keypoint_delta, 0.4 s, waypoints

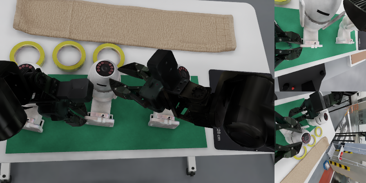R 40 650 288, -65 58 49, 59 -1 80, 33. L -45 795 213, 47 88 -6, -8 -2 -100, 10. Camera 851, 13 93 35, 99 -14 0

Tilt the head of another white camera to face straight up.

R528494493506500511504501501 L500500500498500477502500524
